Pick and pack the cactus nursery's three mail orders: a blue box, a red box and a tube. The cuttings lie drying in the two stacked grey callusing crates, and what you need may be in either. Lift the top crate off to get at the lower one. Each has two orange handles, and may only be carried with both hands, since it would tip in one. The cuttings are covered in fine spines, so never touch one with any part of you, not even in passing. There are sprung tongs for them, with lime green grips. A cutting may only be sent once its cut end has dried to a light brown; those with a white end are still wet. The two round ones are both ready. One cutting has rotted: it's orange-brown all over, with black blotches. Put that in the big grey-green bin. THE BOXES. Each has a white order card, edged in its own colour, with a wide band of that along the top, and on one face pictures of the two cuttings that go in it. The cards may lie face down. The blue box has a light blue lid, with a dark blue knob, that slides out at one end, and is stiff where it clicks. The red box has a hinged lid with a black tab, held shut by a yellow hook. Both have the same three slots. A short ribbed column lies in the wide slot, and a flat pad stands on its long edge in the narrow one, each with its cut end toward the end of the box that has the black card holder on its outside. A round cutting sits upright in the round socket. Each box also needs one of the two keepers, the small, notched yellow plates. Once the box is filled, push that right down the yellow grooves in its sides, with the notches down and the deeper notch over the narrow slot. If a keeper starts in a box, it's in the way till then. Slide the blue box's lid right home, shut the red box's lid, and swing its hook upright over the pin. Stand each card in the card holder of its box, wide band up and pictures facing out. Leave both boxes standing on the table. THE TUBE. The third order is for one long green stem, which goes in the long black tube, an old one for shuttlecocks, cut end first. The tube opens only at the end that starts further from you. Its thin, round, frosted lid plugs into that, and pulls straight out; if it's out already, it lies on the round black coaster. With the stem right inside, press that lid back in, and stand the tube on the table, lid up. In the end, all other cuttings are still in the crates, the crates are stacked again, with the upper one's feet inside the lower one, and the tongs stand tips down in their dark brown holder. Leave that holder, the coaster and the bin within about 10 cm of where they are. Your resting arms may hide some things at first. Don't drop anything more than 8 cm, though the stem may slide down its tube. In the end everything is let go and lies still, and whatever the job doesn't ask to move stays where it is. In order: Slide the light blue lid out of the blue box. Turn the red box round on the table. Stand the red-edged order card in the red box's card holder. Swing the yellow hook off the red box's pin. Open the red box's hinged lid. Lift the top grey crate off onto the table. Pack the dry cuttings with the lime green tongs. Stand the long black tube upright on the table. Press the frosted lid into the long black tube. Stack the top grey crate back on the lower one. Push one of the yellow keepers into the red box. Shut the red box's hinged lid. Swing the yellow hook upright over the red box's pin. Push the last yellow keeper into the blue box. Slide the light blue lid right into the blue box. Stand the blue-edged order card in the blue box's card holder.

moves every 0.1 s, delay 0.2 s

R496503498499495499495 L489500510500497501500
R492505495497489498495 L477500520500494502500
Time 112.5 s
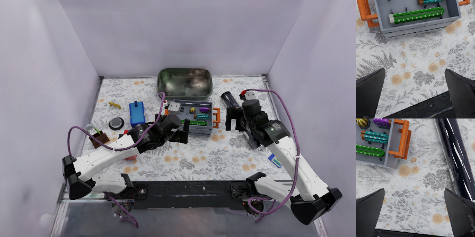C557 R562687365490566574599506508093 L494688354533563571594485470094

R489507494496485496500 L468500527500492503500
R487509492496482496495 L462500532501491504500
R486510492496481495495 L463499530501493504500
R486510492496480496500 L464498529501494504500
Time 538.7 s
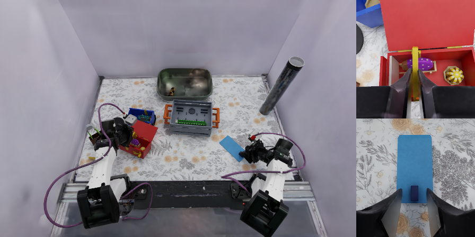C557 R578729348445553565577501564039 L435724365530568567589506454008

L492522478486494504492
L492520478486494504492
L492518478486494504492
L492516478486494504492
L492514478486494504492
L492513478487494504492
L493512480488494503492
L493510481488494503492
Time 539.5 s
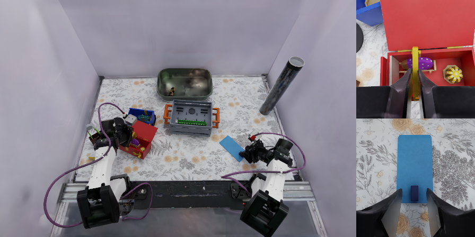C557 R578729348445553565577501564039 L434723365529570566589506455008

L493509481488494503492
L494508482489495503492
L494506483490495503492
L495505485491496503492
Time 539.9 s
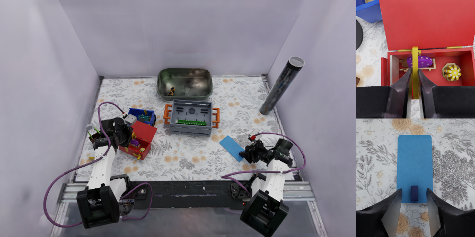C557 R578729348445553565577501564039 L434723364528572564589505456008

L496505485491496502492
L496504487492496502492
L496504487492496502492
L497503489493496502492
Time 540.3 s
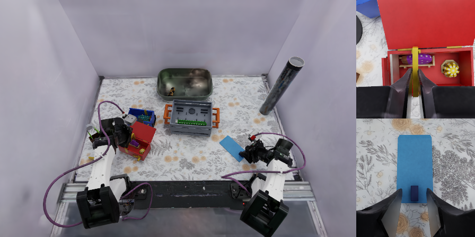C557 R578729348445553565577501564039 L433722362526574562590505456008

L497502490494497502492
L497501491494497501492
L496500492495497501492
L498499494496497501492
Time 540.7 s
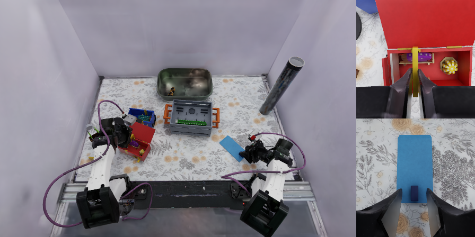C557 R578729348445553565577501564039 L433722361525576560590504457008

L498497495497498501492
L498495496497498501492
L497494497497497501492
L498493498498498501492
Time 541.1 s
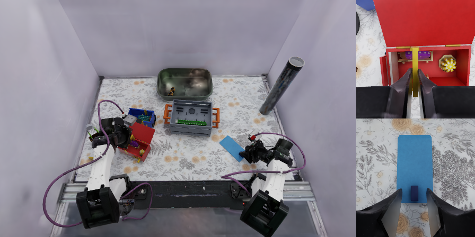C557 R578729348445553565577501564039 L433722360525577559590503457008

L497491500
L497490501500498502492
L497489503501498502492
L496488506503498502492
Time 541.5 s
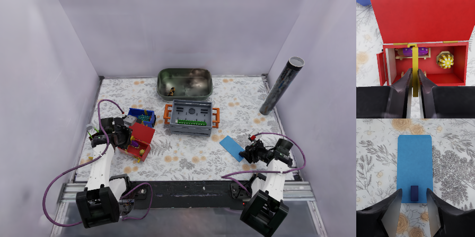C557 R578729348445553565577501564039 L433722358526579555590500457008

L496488508504498502492
L496489509504498502492
L496489509505498502492
L496489509505498502492
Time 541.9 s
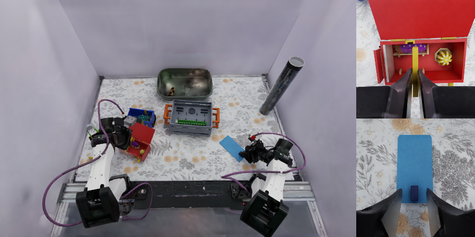C557 R578729348445553565577501564039 L433722357526580554590500457008

L497489509505498502492
L498491507504498502492
L499494506503499501492
L499496504
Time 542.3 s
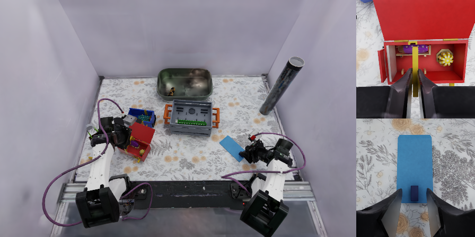C557 R578729348445553565577501564039 L432720358524579556591502459008

L500498503
L500499502
hold
hold
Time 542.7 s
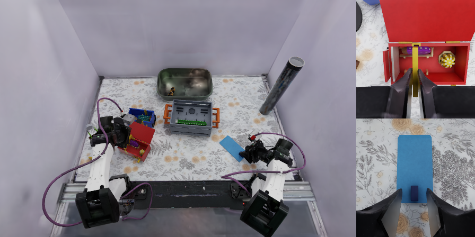C557 R578729348445553565577501564039 L432719359523579558592503460008

hold
hold
L502500498500494499492
L503500497500488499492
L504500496500483499492
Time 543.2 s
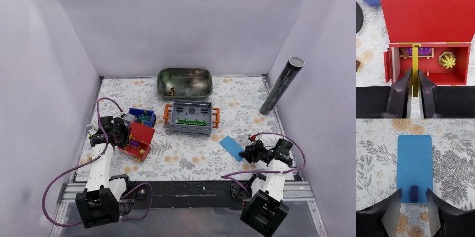C557 R578729348445553565577501564039 L432719359522578558592503460008

L503503495499479498492
L501508493497476498492
L500512491495474497492
L499515491495474498492
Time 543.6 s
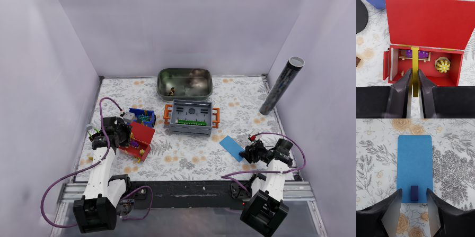C557 R578729348445553565577501564039 L434715360515575564596503473008

L498516491495473498492
L497516493495473499492
L497515494496473500492
L496515494496472501492
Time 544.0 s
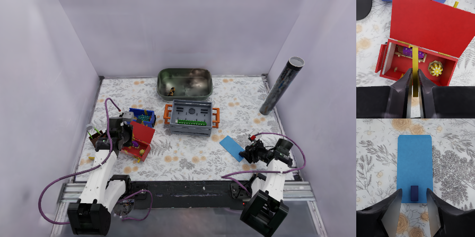C557 R578729348445553565577501564039 L436715359505576565600500493008

L495515494496472501492
L494514494496472501492
L493514494496471502492
L493512494496472502492
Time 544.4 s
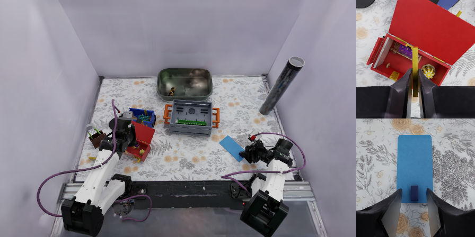C557 R578729348445553565577501564039 L439716358493576565599498513008

L493508495497472503492
L493504496498472503492
L493503496499472503492
L491503495499478503492
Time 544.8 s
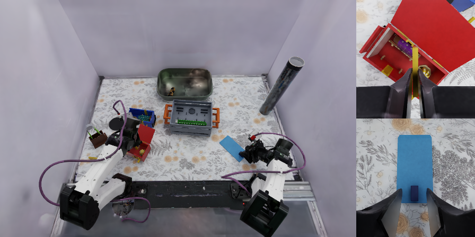C557 R578729348445553565577501564039 L440719358480578559594498534008

L489503494498484504492
L487503493498490505492
L488503494498493505492
L490504494498496505492
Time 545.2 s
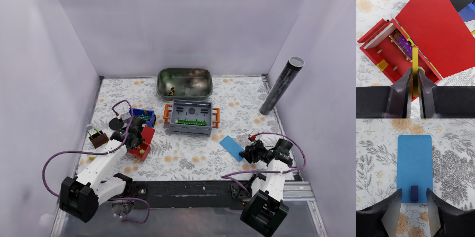C557 R578729348445553565577501564039 L441719358472578556588497548008

L490504494497497505492
L492504494497498505492
L494504495497499504492
L496503497498499503492
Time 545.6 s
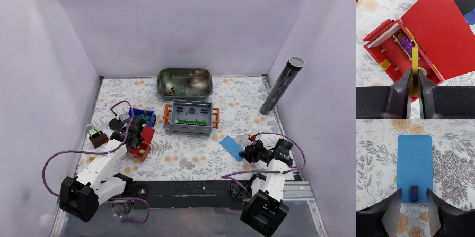C557 R578729348445553565577501564039 L439719357469578554586499551008

L498502499
L500501500
hold
hold
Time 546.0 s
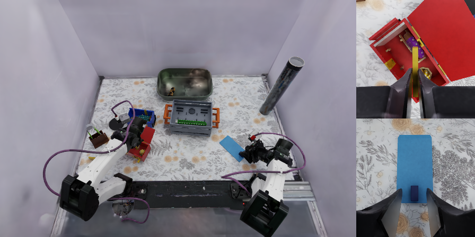C557 R578729348445553565577501564039 L438719357466578553585502552008

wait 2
L500502501
L500504501
L500507502
L501509502
L501511502
L500513501
L499514500
L499514500
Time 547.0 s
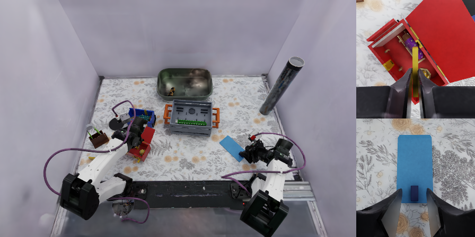C557 R578729348445553565577501564039 L438720357466578553586502552008

L499513500
L500513500
L500512500
L499512499
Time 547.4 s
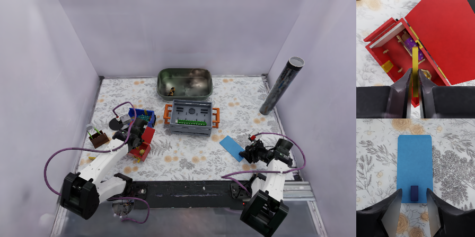C557 R578729348445553565577501564039 L438722357466578553586502552008

L499511499
L499510498
L499509499
L499509499
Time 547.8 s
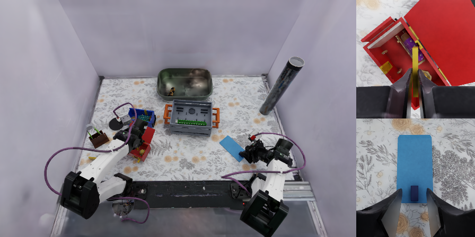C557 R578729348445553565577501564039 L438724357466578553586502552008

L499509499
L499510498
L498510498
L498509498
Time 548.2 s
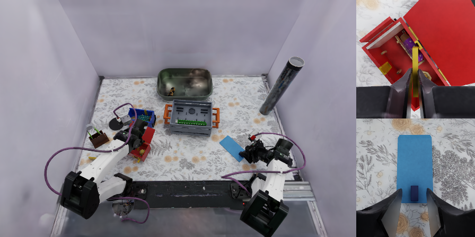C557 R578729348445553565577501564039 L438724358466578553586502552008

L498508498
L499507498
L499507498
L499506498
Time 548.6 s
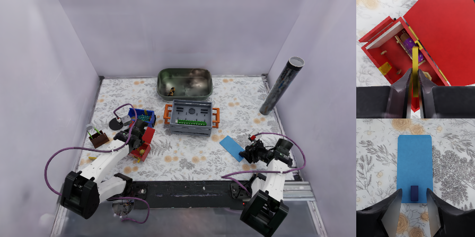C557 R578729348445553565577501564039 L438725357466578553586502552008

L500503499
L500500500
hold
hold
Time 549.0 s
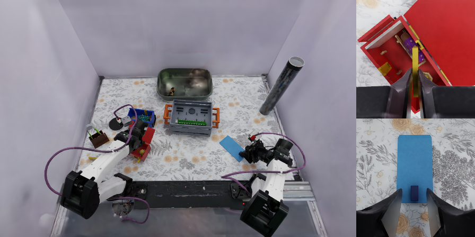C557 R578729348445553565577501564039 L438726357466578553586502552008

hold
L499500499
L499501498
L498501496
L498501495
L498501494
L497501493
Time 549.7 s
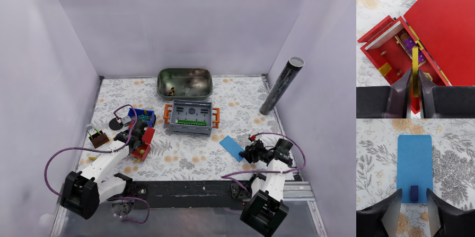C557 R578729348445553565577501564039 L438726357467577554586501551008

L497501493
L497501492
L497502492
L497502492
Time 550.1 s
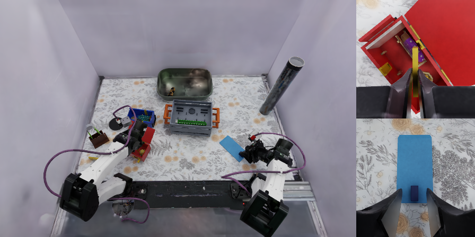C557 R578729348445553565577501564039 L438726357467577554586501551008

L497502493
L497502493
L498502494
L498502494
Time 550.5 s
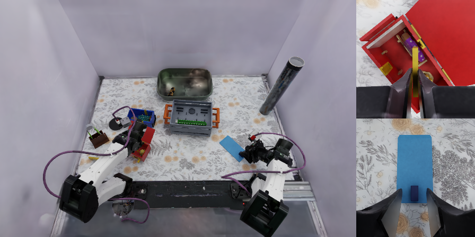C557 R578729348445553565577501564039 L438726356467577555586500551008

L498502494
L498502494
L498502494
L499502496
L499502497
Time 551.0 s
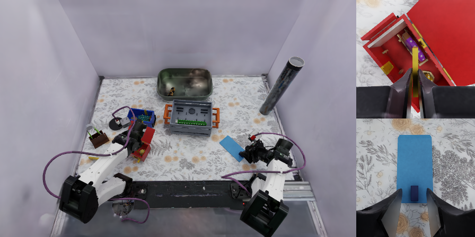C557 R578729348445553565577501564039 L437726356467577554586501551008

L500502498
L500502498
L500502498
L500500498
L500499498
L500498499
L500496499
L500494500
L500492500
L501488501
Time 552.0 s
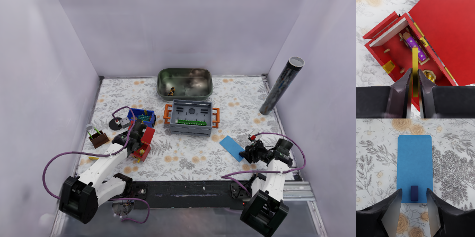C557 R578729348445553565577501564039 L437726355467578553586502551008

L502485502
L503481505
L504478508503499499492
L505476513506505500492
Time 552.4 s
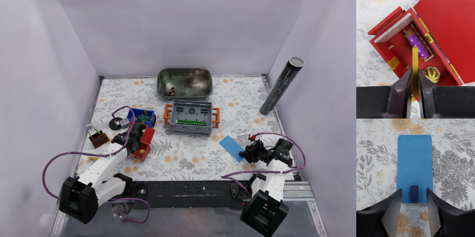C557 R578729348445553565577501564039 L436726353466580550586505551008

L505475517507511500492
L504478517508517501492
L503479518509520502492
L503480519509522503492
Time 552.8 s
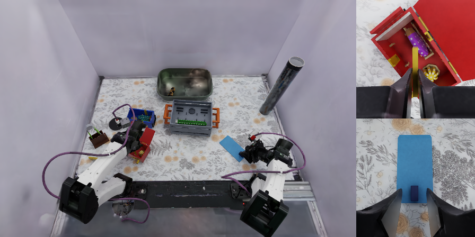C557 R578729348445553565577501564039 L436724352468581550589507545008

L503485518508523504492
L502488518508524505492
L503489518508524505492
L503487519509524505492
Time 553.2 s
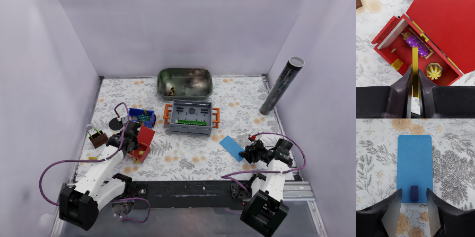C557 R578729348445553565577501564039 L435722353476580555596510527008

L504486521510524505492
L504486521510524504492
L503486520510524504492
L503486520510524504492
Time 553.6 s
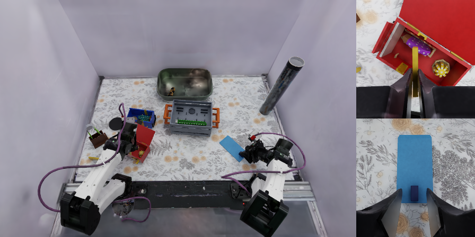C557 R578729348445553565577501564039 L434722353485580558599515506008

L503486520510524505492
L504486520510525505492
L504486520510525505492
L503485520510525505492
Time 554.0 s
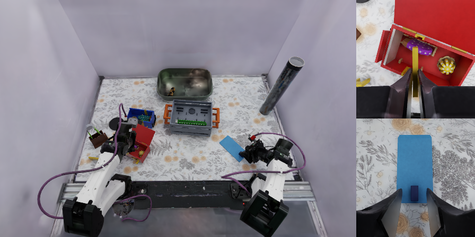C557 R578729348445553565577501564039 L433722354493579560597519486008

L503485519510525505492
L504487520510520504492
L505490519511516502492
L506491519511511501492
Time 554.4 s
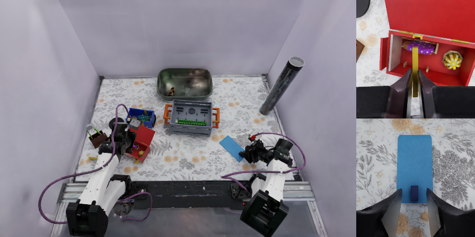C557 R578729348445553565577501564039 L432723354502580560592523467008

L505490519511507500492
L504485520511504500492
L504483520512502499492
L504483520511501499492
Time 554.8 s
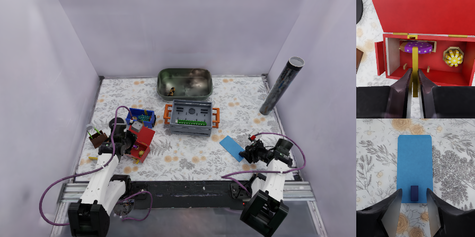C557 R578729348445553565577501564039 L433724354506581559588523459008

L504484520511501499492
L504484520511501499492
L503484519511501499492
L502486516509501499492
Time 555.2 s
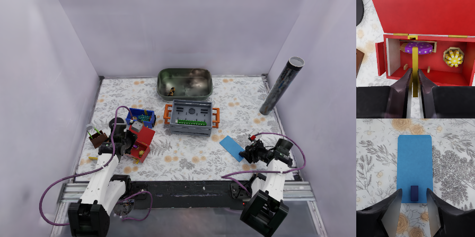C557 R578729348445553565577501564039 L433724355506580560588524459008

L502488512507500499492
L502492508505501499492
L502495504
hold
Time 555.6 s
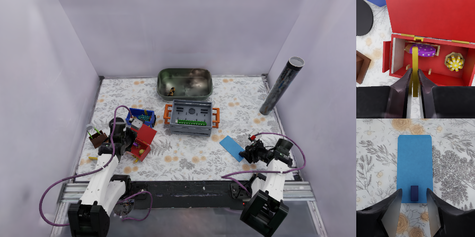C557 R578729348445553565577501564039 L433721359507574567588527461008

L499501497
L499502497
L499502497
L500502497
